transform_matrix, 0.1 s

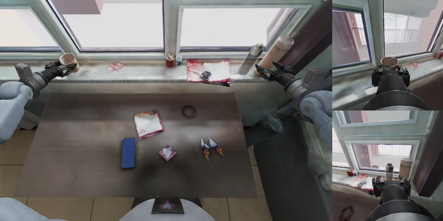R 650 -441 333, 91 17 -38, 18 -98 0, 81. L 736 507 250, 87 -31 -39, -33 -94 -1, 68. Camera 150 0 906, 43 1 -91, 0 -100 -1
right matrix: 0.377 0.182 0.908 0.650 0.067 -0.983 0.169 -0.441 0.924 -0.003 -0.382 0.333; gripper: 0.081
left matrix: 0.361 -0.334 0.871 0.736 -0.135 -0.943 -0.305 0.507 0.923 -0.007 -0.385 0.250; gripper: 0.068

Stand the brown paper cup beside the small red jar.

right matrix: 0.378 0.182 0.908 0.650 0.067 -0.983 0.169 -0.441 0.923 -0.003 -0.384 0.333; gripper: 0.080
left matrix: 0.360 -0.342 0.868 0.736 -0.134 -0.940 -0.314 0.479 0.923 -0.004 -0.384 0.250; gripper: 0.065
